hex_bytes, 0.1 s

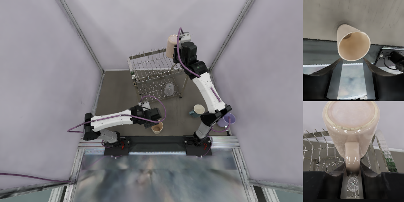R 137 516 621, -16 24 96, 99 4 15, 18. L -11 783 258, 22 91 34, 92 -31 24, 43. Camera 965, -3 87 49, 100 3 0

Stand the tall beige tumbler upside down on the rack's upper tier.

7FE8017FC800800800FFF7E97FC8178158058168BE
